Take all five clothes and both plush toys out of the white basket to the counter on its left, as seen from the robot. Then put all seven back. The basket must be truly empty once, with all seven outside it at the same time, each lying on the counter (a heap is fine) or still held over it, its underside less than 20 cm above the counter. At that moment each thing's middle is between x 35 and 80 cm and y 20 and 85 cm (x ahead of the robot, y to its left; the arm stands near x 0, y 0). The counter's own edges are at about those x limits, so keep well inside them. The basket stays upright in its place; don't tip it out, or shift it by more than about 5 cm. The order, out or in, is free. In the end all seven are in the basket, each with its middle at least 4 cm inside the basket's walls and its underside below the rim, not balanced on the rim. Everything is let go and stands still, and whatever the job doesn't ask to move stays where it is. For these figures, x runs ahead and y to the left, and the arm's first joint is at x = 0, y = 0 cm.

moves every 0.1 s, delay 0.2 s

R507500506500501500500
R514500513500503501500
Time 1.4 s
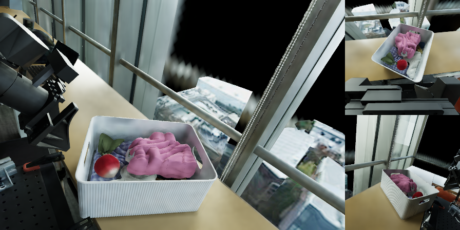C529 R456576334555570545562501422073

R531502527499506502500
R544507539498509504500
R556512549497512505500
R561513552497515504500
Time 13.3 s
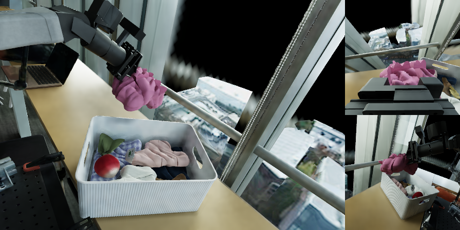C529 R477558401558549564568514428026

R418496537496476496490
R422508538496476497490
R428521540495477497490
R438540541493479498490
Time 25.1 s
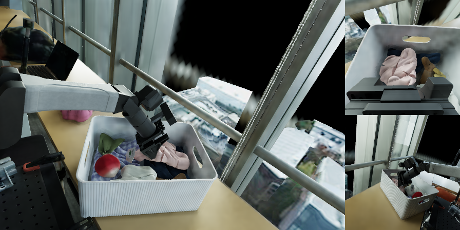C529 R510606376563574525533504406045

R496398497515496485490
R496419499512497487490
R495438498509498490490
R496445497507499491490
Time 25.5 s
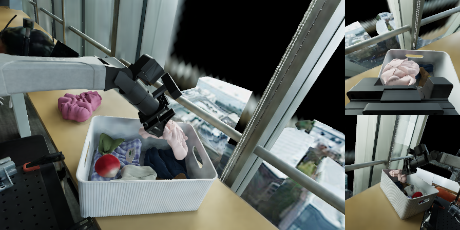C529 R511585376568564536537513408045

R497446496507499491490
R497446495507500491490
R497446495507500491490
R498446495507501491490
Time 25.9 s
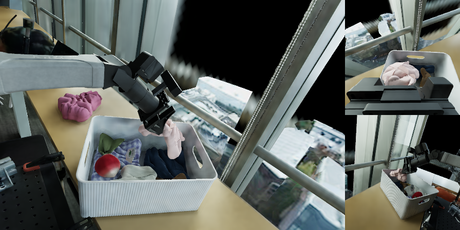C529 R511585377567564538539513409045

R497448495506501491490
R498455496505500492490
R499467498504500494490
R500481499502500497490
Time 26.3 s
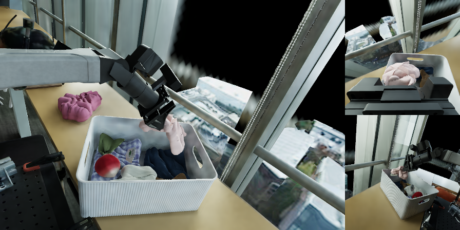C529 R510576376570559540539515409045

R501497500
R501507500
R500512499498501502490
R500513499498501502490
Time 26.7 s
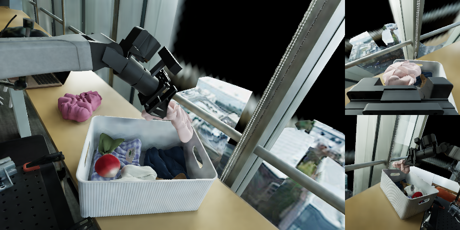C529 R510568376573554543540517410044

R500512499498501503490
R500512500498500503490
R500512500498500503490
R500511500
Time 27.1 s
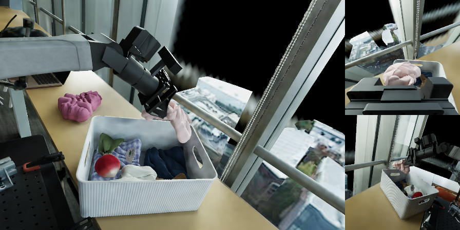C529 R510568376573554542540517410044

R500511500
R500510500
R501508501
R501506501
hold
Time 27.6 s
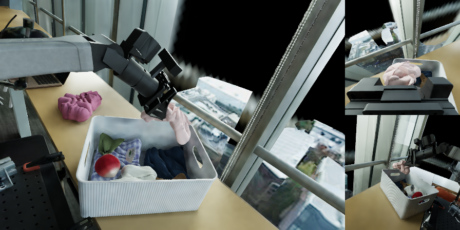C529 R510571376572556542540516410044

R500497500
R500494500
R500494500
R500494500
